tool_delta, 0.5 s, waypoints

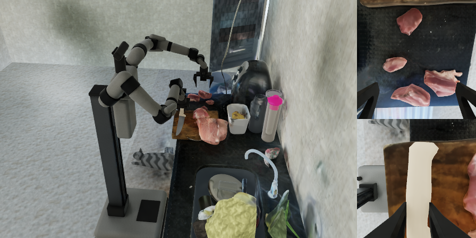R 22 1109 1724, 3 94 34, 99 1 -10, 26. L 169 1035 1916, -1 99 -13, -100 0 9, 89. Camera 1339, 0 56 83, 100 0 0

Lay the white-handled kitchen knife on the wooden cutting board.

R497506530498500499474 L500500500
